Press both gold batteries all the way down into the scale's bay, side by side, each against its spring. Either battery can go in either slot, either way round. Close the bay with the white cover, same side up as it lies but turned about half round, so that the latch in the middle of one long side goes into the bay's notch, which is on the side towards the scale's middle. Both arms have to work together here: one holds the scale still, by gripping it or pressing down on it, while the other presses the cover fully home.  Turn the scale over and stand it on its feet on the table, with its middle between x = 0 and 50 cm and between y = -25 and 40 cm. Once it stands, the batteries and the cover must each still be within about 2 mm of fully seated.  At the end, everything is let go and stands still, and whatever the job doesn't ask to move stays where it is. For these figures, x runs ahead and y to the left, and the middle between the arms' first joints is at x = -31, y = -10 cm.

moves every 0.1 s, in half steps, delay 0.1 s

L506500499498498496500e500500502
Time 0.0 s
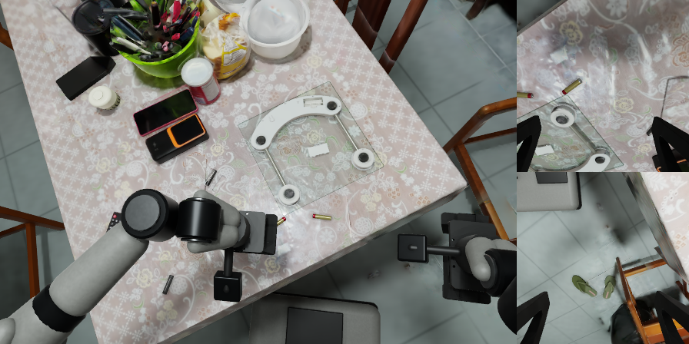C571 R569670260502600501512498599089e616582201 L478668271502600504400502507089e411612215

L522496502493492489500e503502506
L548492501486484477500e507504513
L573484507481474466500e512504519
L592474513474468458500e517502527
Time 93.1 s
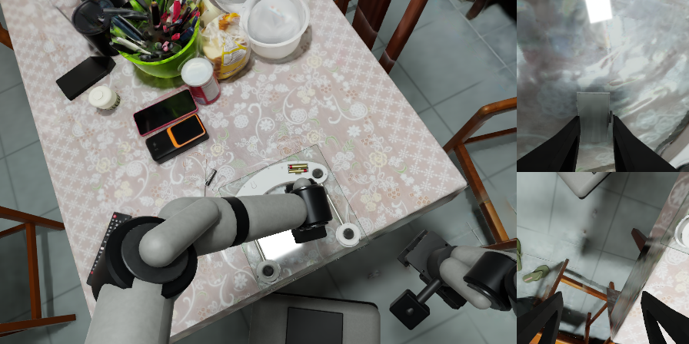C571 R560674256500600499430501571066e603562208 L506702286497599514476486596026e465588252

L497458514
L500480504
L502494498
L499498492
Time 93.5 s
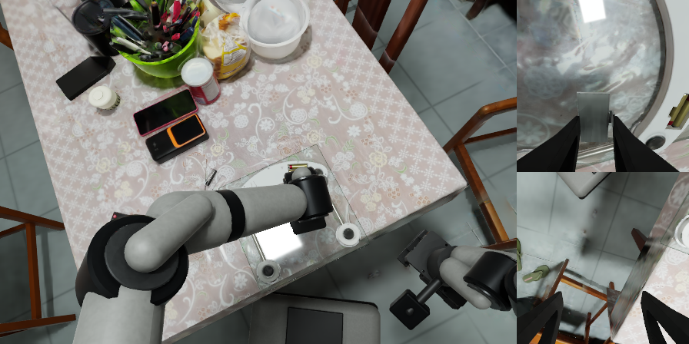C571 R560674256500600499430501571066e603562208 L505695290497599517477483596026e465583252

L499498494
L499498494
L502498496
hold
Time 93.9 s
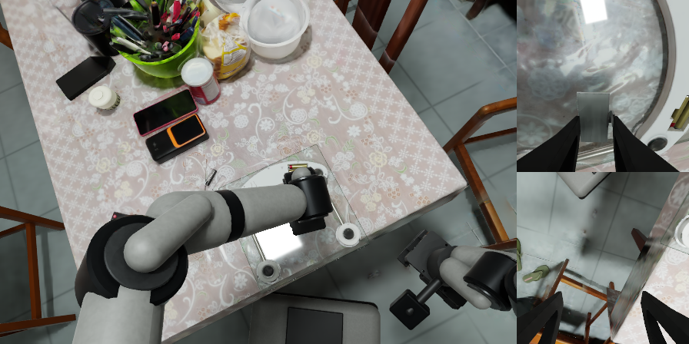C571 R560674256500600499430501571066e603562208 L505695289496599515477484596026e464583252

hold
hold
hold
hold
R478506506500490500460 L501496508500488498500
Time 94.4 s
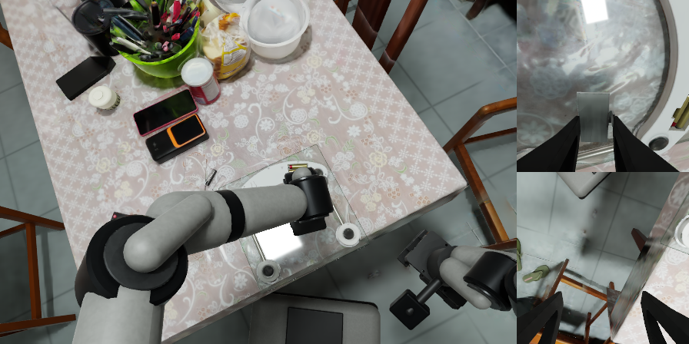C571 R560674256500600499430501571066e603562208 L505695289496599515476484596026e464583252

R455512512500480500460 L500494516500476498500
R461508508500484500460 L498498516503436492500
R484504502500494500480 L491502511507402489500
L484508502505388487500
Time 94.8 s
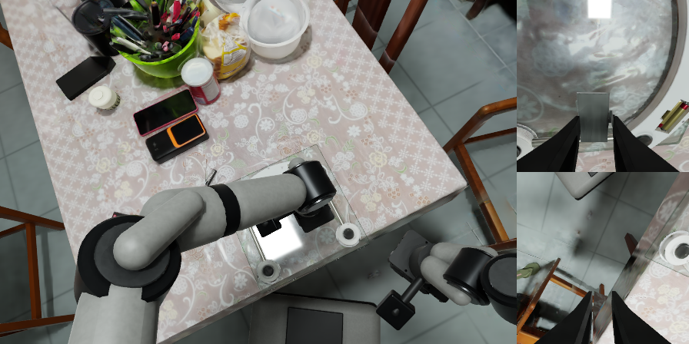C571 R553676257500600499424500564014e601564212 L507693291498599514446487583026e461585252

L486510497503388488500
L490508501505388485500
L490502505505388487500
L487504531495420492500
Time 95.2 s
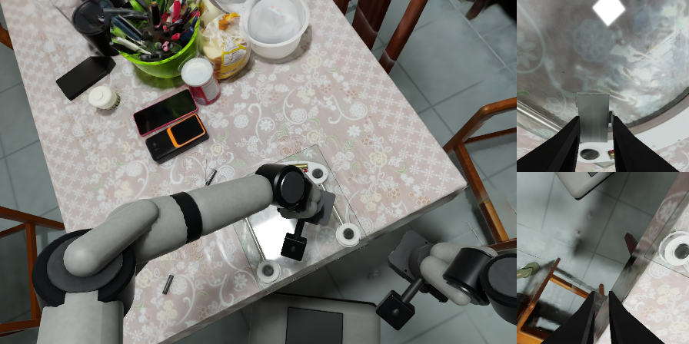C571 R553676257500600499423500564011e601564212 L507694290498599514402495519026e451589249

L486506560488452497500
L485504556492476501500
R475510506500492500500 L496504539490480501500
R445520513500484500500 L502504544486478499500
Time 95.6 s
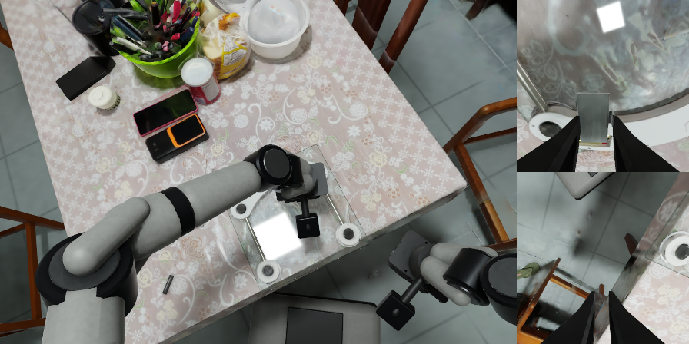C571 R553676256500600499423500564011e601564213 L505694300498600508401499486026e450593250

R437520516500482500500 L497506551488476499500
R433520516500482500500 L496506547488476499500
R435526518500482500500 L496508547484474498500
R437522516500482500500 L500508544486478499500
